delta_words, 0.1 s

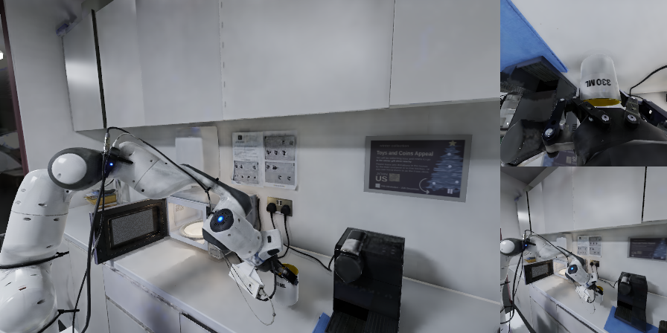R 108 462 720, 56 73 39, -59 1 81, 82. Camera 574, 0 13 99, 100 2 0

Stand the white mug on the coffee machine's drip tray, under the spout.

R right 29 down 3 near 25 tipaway 1 ccw 6 tipleft 1 close 41
